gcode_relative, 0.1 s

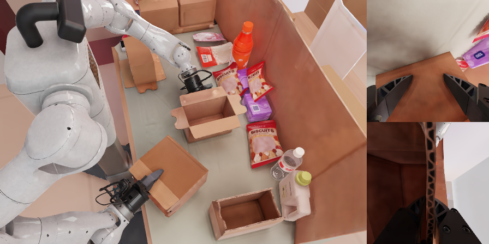R 171 -203 170, 85 53 -1, -1 4 100, 5. L 435 80 53, 19 -82 -55, 94 0 33, 83. Camera 159 -496 993, 15 49 -86, 96 -28 0

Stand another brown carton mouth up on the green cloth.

T1 G91 G1 X-0.2 Y-0.4 Z1.0 A0.0 B0.0 C0.0 S0.0
T2 G91 G1 X-0.2 Y-0.9 Z-0.7 A0.0 B0.0 C0.0 S82.4
